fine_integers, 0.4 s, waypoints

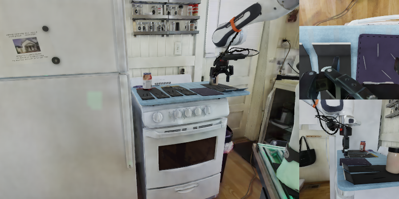R 441 285 116, 0 -3 -100, -55 83 -3, 88. Camera -641 331 311, 88 37 -28, 38 -92 -4
44143,28521,11598,9036,-30013,492,8760

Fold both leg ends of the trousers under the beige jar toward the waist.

47990,17692,11974,9350,-29963,11,8748
